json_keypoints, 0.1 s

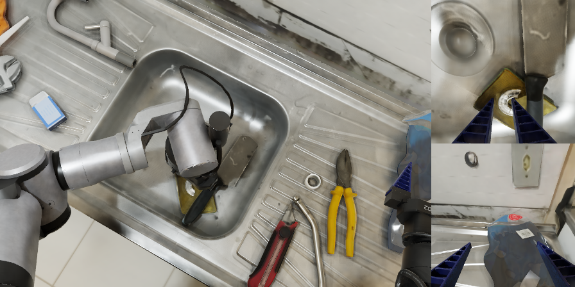R 533 -217 225, 95 15 -28, 15 -99 -4, 103. L 351 199 22, 0 0 -100, -17 -99 0, 29. Camera 185 45 1029, 25 14 -96, 49 -87 0
{"right": {"points": [419.4, -234.9, 258.9, 524.0, -155.6, 227.6, 542.3, -277.5, 223.0]}, "left": {"points": [350.6, 199.2, 142.2, 346.3, 174.8, 22.3, 354.7, 222.8, 22.1]}}

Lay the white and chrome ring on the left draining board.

{"left": {"points": [350.6, 199.2, 142.2, 346.7, 177.0, 22.3, 354.4, 220.6, 22.1]}}
